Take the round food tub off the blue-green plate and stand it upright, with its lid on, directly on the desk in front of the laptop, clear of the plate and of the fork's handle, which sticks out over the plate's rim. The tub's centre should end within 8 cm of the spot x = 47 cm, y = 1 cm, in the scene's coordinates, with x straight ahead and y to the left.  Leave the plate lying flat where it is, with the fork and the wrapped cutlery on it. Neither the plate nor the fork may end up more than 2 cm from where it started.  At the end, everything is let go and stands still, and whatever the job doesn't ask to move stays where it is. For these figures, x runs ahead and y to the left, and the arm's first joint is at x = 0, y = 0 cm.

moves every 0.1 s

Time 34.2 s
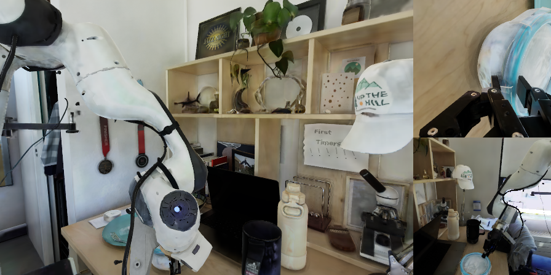C507 R474608399485572568484430570032e416463357

R499498501500500500519
R500495503501500499510
R501493504
R501493503
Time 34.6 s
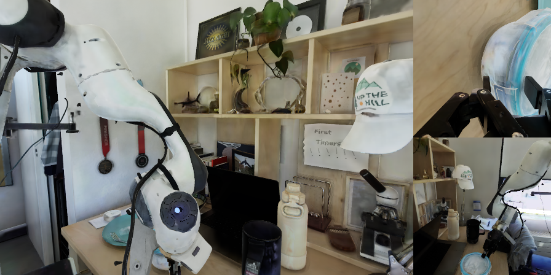C507 R474608399484572568484431570047e416463357

R500494503
R499494502
R498495502
R498496501
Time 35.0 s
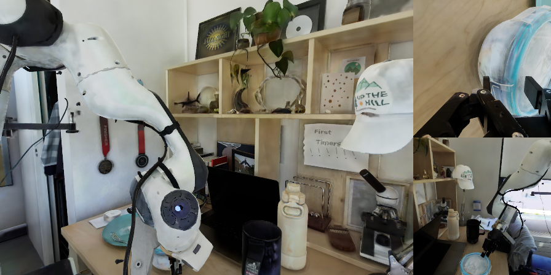C507 R475607399485572568484430570047e416463356

R497498500
R498490491500500501540
R501482481500500501540
R504470469500500501540
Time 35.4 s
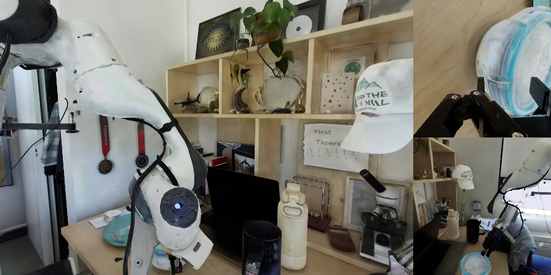C507 R475605398485572568483430570063e414462354

R507460459500500501530
R505458461501500501521
R502460466502500502511
R496472479502500503500
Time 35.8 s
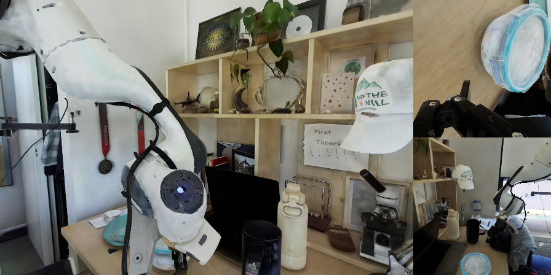C507 R479594387488572568482431570089e408458344

R492485489502499503500
R490494495501498504500
R490499497500498504500
R492501497500498504500
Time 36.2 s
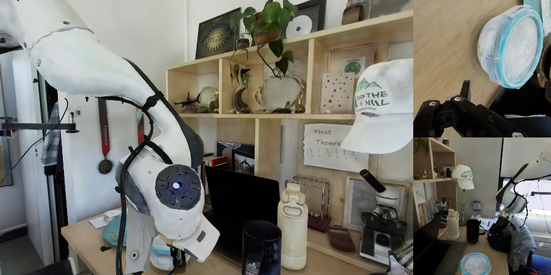C507 R478592386488571569482430569089e405458341

R493500497500498504500
R495500497500499503500
R498500497
hold
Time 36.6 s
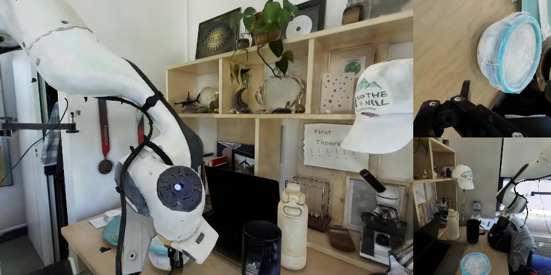C507 R477592385485571569484430569089e405458341

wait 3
R502500501
R502500501
R502500501
hold
hold
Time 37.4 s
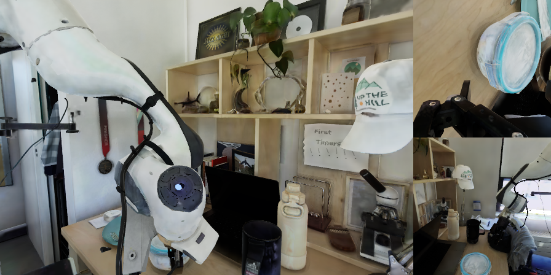C507 R477591385485571569484430569089e405458341

hold
hold
hold
hold
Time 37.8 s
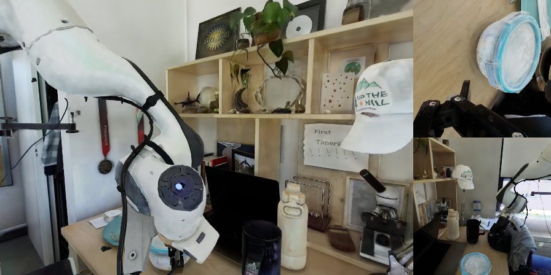C507 R477591385485571569484430569089e405458341

hold
hold
hold
hold
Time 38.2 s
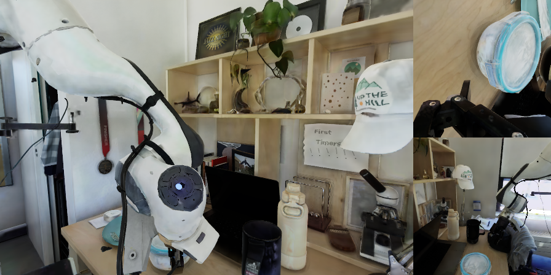C507 R477591385485571569484430569089e405458341

hold
hold
hold
hold
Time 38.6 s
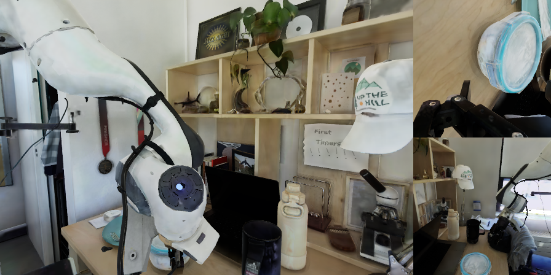C507 R477592385485571569484430569089e405458341

done
